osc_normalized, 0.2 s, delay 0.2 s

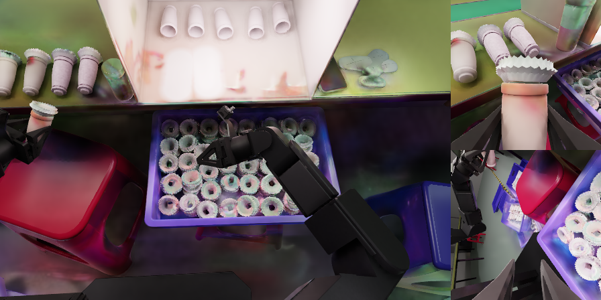R 418 -161 31, -3 86 -51, 42 -45 -79, 29. L 520 247 45, 81 -42 -40, -47 -88 -3, 47. Camera 107 -176 750, 42 -5 -91, -5 -100 3

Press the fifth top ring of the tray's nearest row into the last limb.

[0.000, 0.000, 0.000, 0.000, 0.000, 0.000, 0.41, 0.099, 0.147, 0.031, 0.010, 0.097, 0.103, 0.95]
